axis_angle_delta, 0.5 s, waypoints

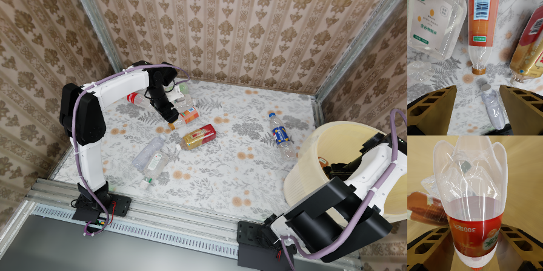R 157 -461 155, -5 1 -100, -100 -5 5, 53. L 382 154 112, 9 -7 -99, -62 -79 0, 72. Camera -92 -100 751, 53 10 -84, 19 -98 0

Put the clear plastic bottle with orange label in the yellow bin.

right position: -0.5 -0.3 -3.3; rotation: -0.26 0.57 -0.78 2.7; gripper: 7.0
left rotation: -0.09 0.07 0.99 0.1; gripper: 7.1
